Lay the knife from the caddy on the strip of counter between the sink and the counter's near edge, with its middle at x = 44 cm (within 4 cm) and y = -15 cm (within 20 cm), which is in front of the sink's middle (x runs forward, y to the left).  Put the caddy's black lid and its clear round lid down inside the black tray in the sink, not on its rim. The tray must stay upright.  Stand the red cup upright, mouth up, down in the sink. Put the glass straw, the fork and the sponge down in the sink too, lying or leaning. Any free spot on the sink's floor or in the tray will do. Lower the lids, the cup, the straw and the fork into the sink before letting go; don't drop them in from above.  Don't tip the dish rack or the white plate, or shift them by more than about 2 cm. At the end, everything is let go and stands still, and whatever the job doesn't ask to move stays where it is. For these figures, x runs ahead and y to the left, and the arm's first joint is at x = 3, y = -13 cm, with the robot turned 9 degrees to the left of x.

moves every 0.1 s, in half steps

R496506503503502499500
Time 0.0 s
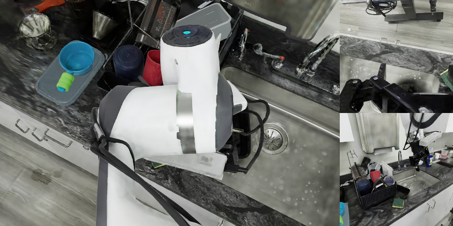C566 R519681295512594469408522533084e504584200

R492514507504506497500
R478540520512516495500
R463566533518526491500
R444598548523540489500
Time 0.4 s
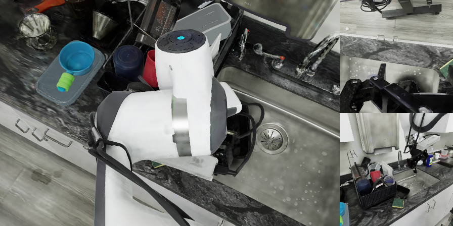C566 R516686298513596474412523541084e504584202

R432620555527550487500
R424634560527556487500
R425640563529560488500
R431642564533560488500
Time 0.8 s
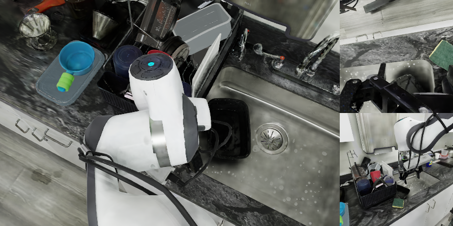C566 R504705307513598485428520567084e505586210

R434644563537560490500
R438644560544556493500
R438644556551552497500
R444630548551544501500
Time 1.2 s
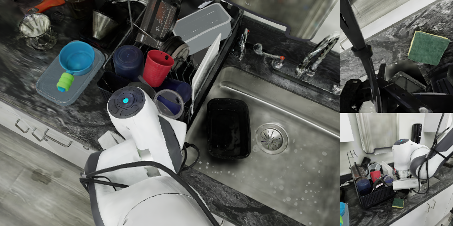C566 R495726317515599504450504587084e506590223

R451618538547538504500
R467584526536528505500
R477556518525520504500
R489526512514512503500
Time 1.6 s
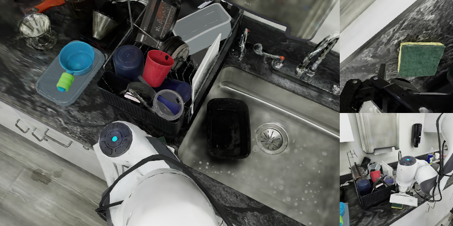C566 R490740320515597519462488592084e505595232

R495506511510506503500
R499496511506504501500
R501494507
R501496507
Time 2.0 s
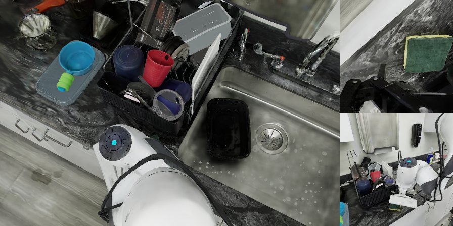C566 R489741321515597521464486592084e505595233

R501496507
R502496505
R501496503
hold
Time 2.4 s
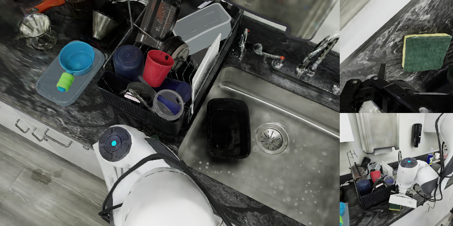C566 R489741321515596522465485592084e505595233

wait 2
R496500503
R491504504499500502500
R479514510498500504500
R469526516496500507500
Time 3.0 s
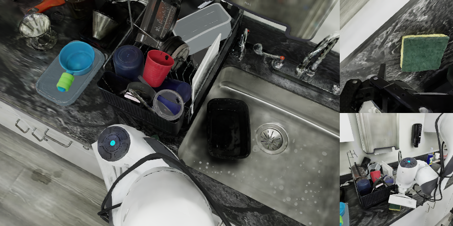C566 R488740322515596523464484592084e504596234

R466546519495500509500
R467562521495502509500
R477566519495502509500
R486564520496502507500
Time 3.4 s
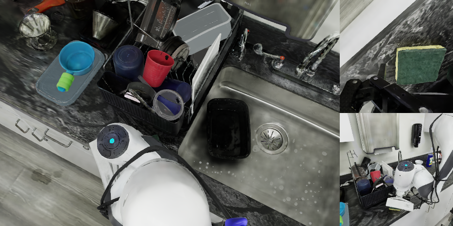C566 R485746324512597522465484592084e504599239

R491550522
R494538524
R492524525496500500500
R489518526
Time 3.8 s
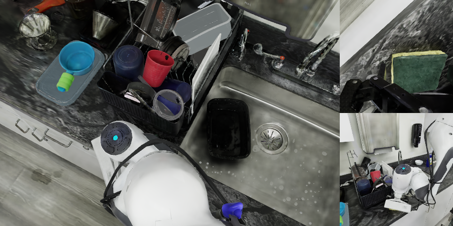C566 R484750327511597521466484592084e504602243

R491516522492500498500
R492518516487500495500
R493520510483500494500
R494520508480500494500
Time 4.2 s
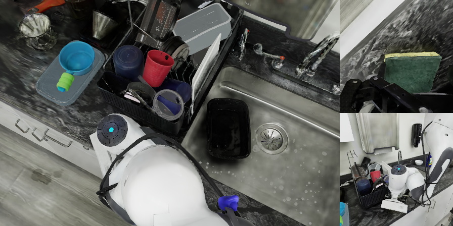C566 R483751330513597519466487593084e503604245

R495520506481498497500
R495520504481498497500
R499518502483498498500
R498516499487498500500
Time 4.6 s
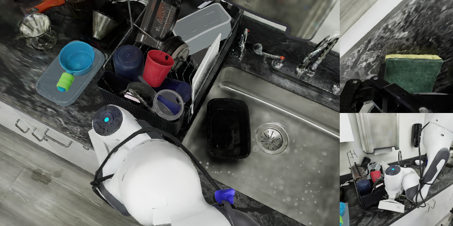C566 R483752331515598514465492593084e503606247

R497514496488498501500
R499512493490500502500
R499512493490500502460
R500510491490500502460
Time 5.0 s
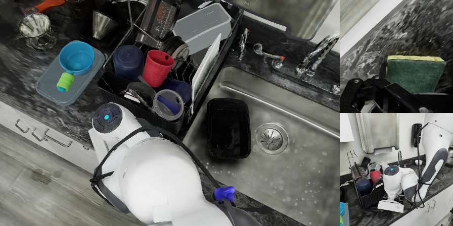C566 R483753331515598513466493594076e503607248

R498508495493498501460
R500506496496498500460
R500506496496500500460
R500506496497500501460
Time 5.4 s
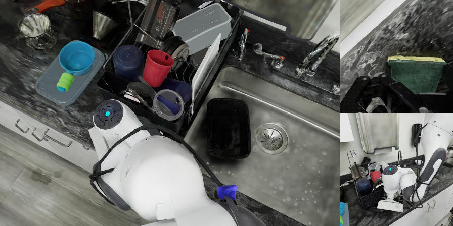C566 R482753331515598510465496594069e504607249

R499504497498500499460
R499504497
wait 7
R500498496
R499496493
R499482484
R500468473
R508440453
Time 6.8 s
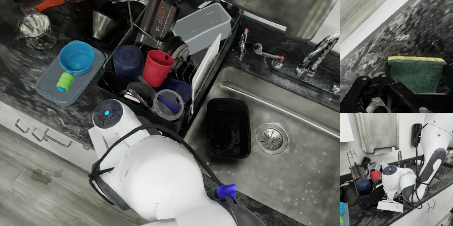C566 R482753330515598509465497594069e504606248

R518412433
R546380418500502500490
R575356410
R616354418501502498490
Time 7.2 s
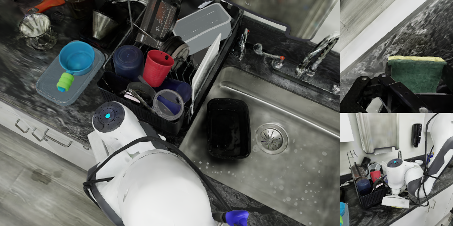C566 R486742322515599507466499594069e506598237

R644364425
R668390444502502496490
R678412463
R683440484
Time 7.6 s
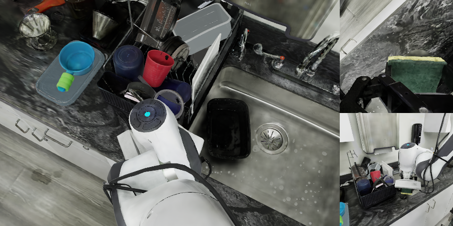C566 R510728316516599505466500594069e509590222

R686458501503502499490
R686476514
R681488527
R679502544504502502490
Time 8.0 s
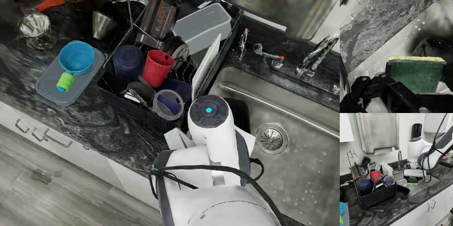C566 R538726315517598504468502595069e515590221

R678516557
R676532565
R677542572
R675552576506500501490
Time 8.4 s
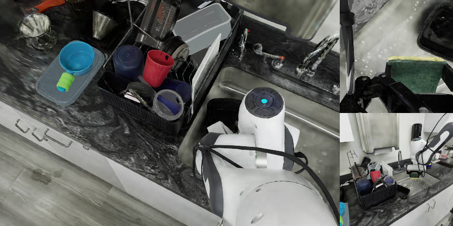C566 R563730320516599502468503595069e525595229

R676558578509500500490
R675568580509500500490
R675576580509502500490
R671588578509502500490
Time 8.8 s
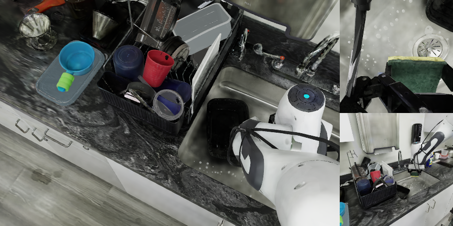C566 R586741327516599502469503595069e537607240

R669596577509500500490
R660608573508500497490
R656616568508500497490
R643628562508500497490
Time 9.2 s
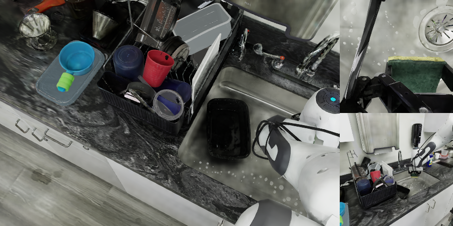C566 R607758333515599502469503595069e548625248

R633636557508500497490
R612632548506500496490
R595626542506502496490
R571600536506502496490
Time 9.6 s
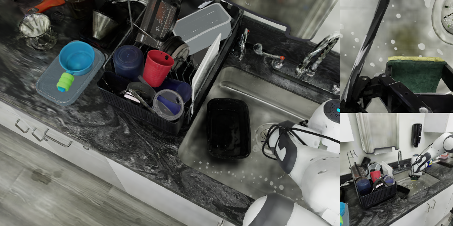C566 R619780336515599503470502595069e556647253

R553578532506500496490
R542546528506500496490
R537524524506500496490
R532504521
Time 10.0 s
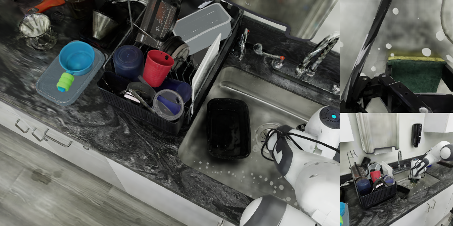C566 R621790338515599504470501595069e557659255

R529496517
R525494513
R523494512
R522494509504500497515
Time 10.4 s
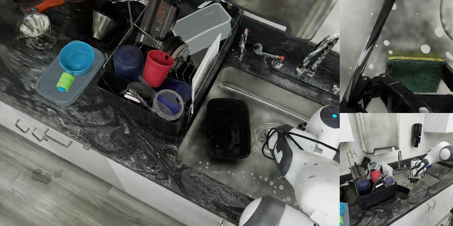C566 R622790339516599504470501595069e557661255

R521494508504500497515
R521494508504500497515
R519492507503500499509
R515490505
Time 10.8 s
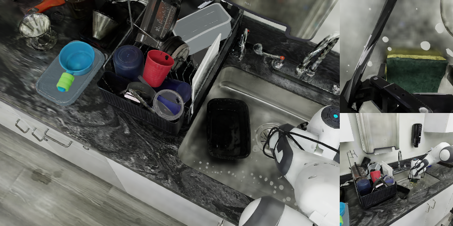C566 R624790340516599505470500595084e558662255

R510490503
R505494498
R499496497
R497498496
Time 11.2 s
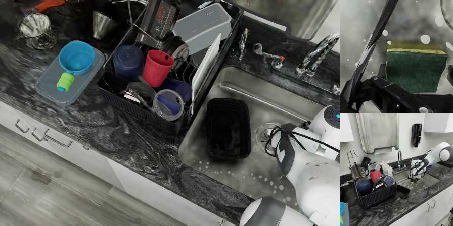C566 R625790340516599506470500595084e558662255

R497498496
R496498498
R496498498
hold
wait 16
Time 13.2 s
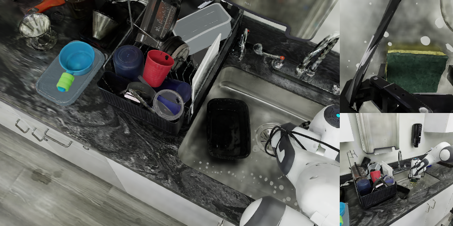C566 R625789340516599505470500595084e558662255

hold
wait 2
R502496501
R500490500
R496466500500498500500
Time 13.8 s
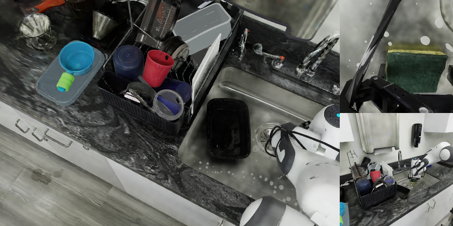C566 R625789340516599505470500595084e558660254

R490442497498496499500
R473402495497488501500
R458370490496480500500
R438342486492474503500
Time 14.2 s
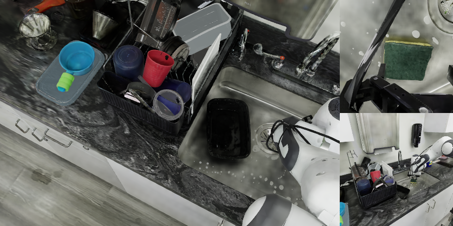C566 R622776341515599506464500593084e556650253

R421326478492470503500
R409320476490468502500
R401322474490466502500
R396330476490468502500
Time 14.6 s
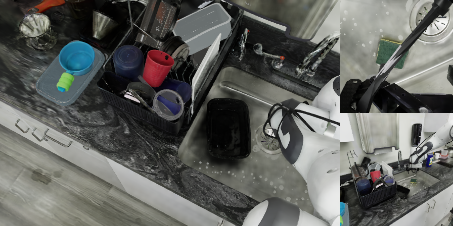C566 R609750342512599506450501587084e551627248

R395336482490468502500
R393342490493472501500
R393348499493474501500
R387354510496476500500
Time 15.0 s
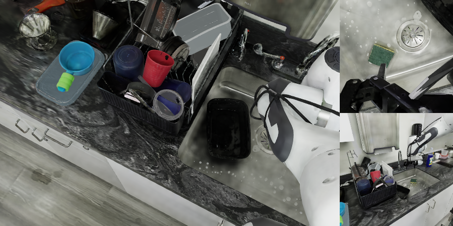C566 R591726342509600503438503578084e542611241

R383360519496478503500
R376368527496480503500
R375376533496482503500
R371386542499484502500
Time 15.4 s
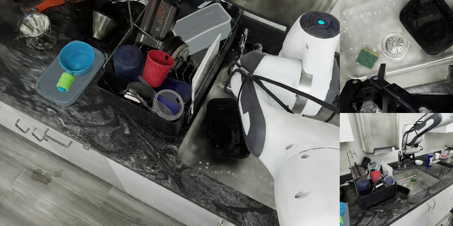C566 R570706346506600501429504570084e532602236

R369392550501486503500
R364402559501490503500
R363408567501492503500
R358422576501496503500
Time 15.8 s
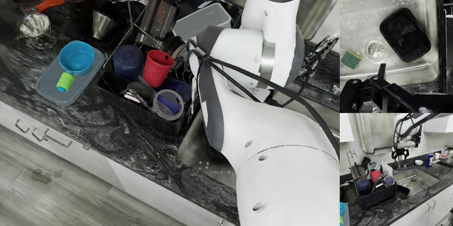C566 R546692351504600500422503563084e524598235

R355432581500500504500
R351450586502502505500
R349464594502504505500
R349488598502504505500
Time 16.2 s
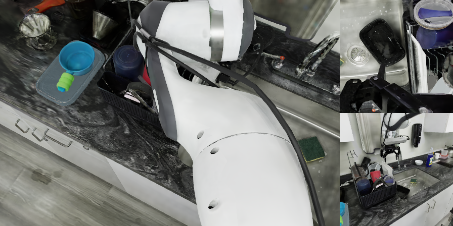C566 R519683358503600500420502560084e518600239

R348506600502506505500
R369522595502508505500
R388530591501508503500
R431526577502508501500
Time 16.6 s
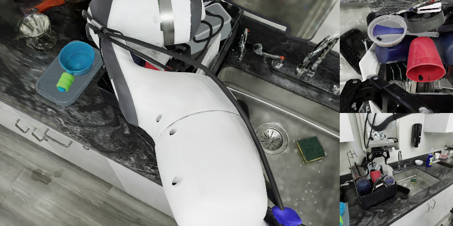C566 R495685365499600498419500558084e512606247

R465520568503510499500
R497512555504510497500
R515506546505510496500
R520502540505510496500
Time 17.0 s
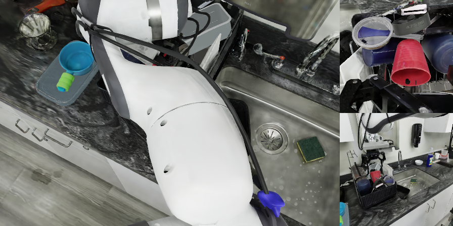C566 R490687368498600498419499558084e511610251

R519502537505510496500
R519502534505510496500
R519504534505510496500
R515502532504508497500
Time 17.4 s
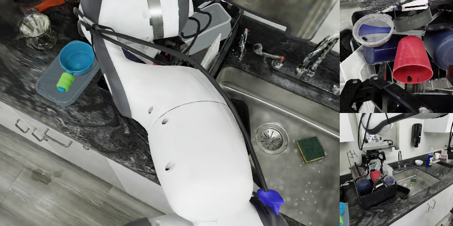C566 R492688370499600498420501560084e511611252

R509498527503506499500
R505490521
R502486514
R499486506
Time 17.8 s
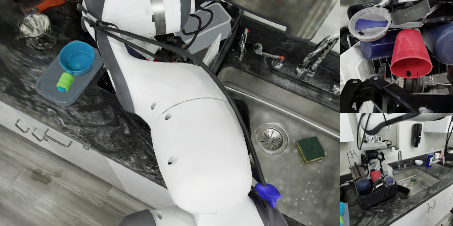C566 R493688373499600499422500562084e511614254

R500492500
R499498497
R500502496
R501502494
R503502495
R502502496
R502502496
R502502496
R502502496
R502502496
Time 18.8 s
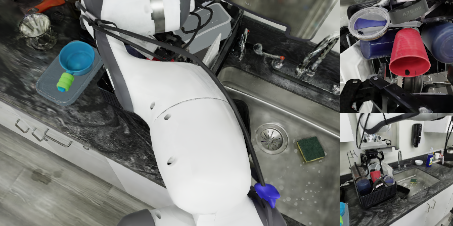C566 R493687373499600499421500562084e511614255

R502502496
hold
hold
hold
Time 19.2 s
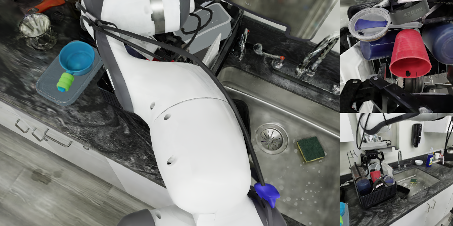C566 R493687373500600499421500562084e511614255

R503496499
R500496500
R500500500
R500504500
R500520500
R502534501
R501550503
R500560504
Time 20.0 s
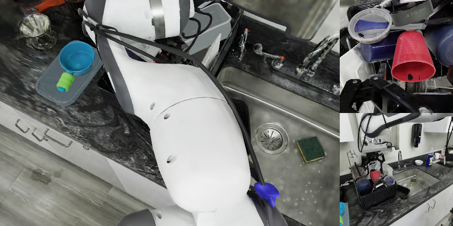C566 R493692372500600498421501562084e511614254

R499566506
R498568508
R497564510
R498560513
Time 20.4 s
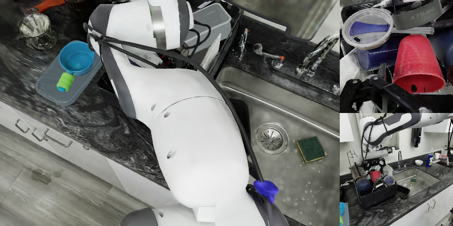C566 R493701371500600498421501561084e511614255

R498548513
R497540514
R497528514
R496520516
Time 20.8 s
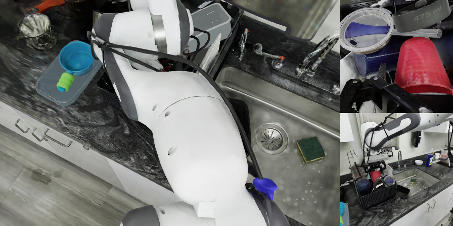C566 R493705371500600498421501561084e512615255

R496514516
R496510516
R496510516
R496510516
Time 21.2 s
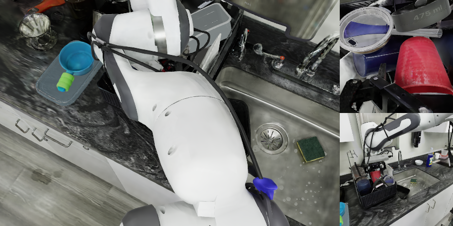C566 R493706371500600499421501561084e512615256

R495510513504500500460
R495506509502500501460
R495502506502500501460
R496500503502500501460
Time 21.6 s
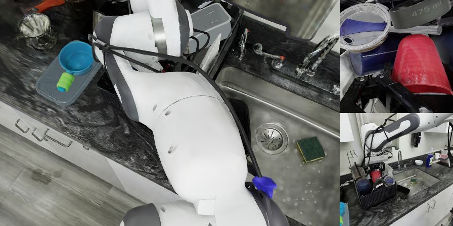C566 R493707373500600500421500562073e512616256

R496500503500500500460
R497500501499500502460
hold
hold
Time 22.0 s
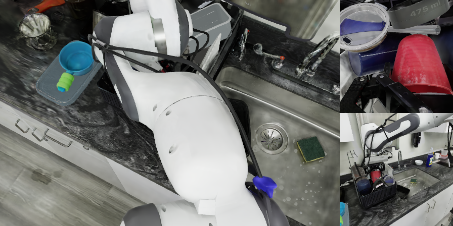C566 R493707373500600500421500562073e512616256

hold
hold
hold
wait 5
R501496498
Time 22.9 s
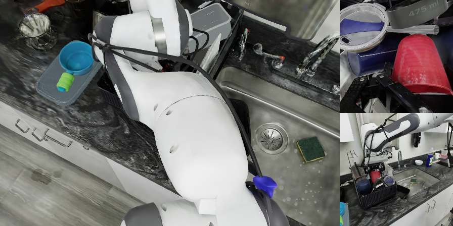C566 R493707373500600500421500562073e512616256

R503494499
R504476502
R504460505
R512424506499502497490
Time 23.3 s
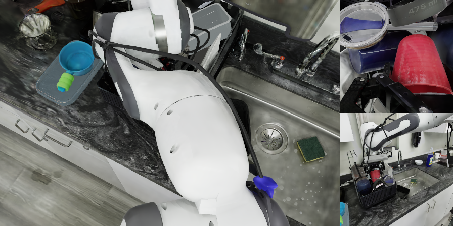C566 R494705374500600500422500562073e512616256

R518396505
R536366496497508492490
R550348485497514487490
R580348467497522480490
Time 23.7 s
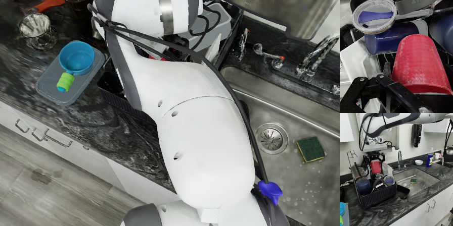C566 R500688374502600498425503566073e512615255

R605358453497530476490
R634394436498536470490
R653426425497540467490
R663474415497540467490
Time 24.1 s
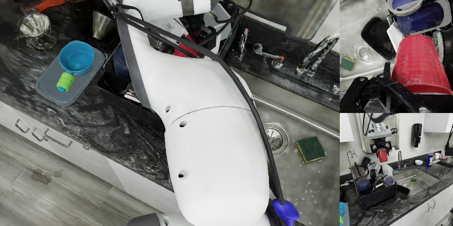C566 R519673368513599496439511578073e513610251

R666508403498540468490
R664544395500540469490
R658564397504538471490
R649584397506534471490
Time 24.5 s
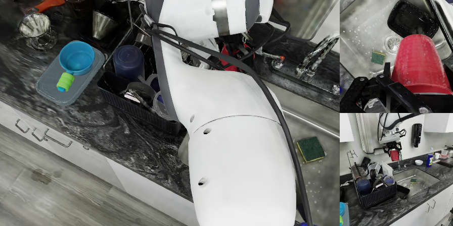C566 R544679358525596490458520589073e517605245

R640594397507532472490
R632602399509530473490
R625608400510530476490
R619612403512528477490
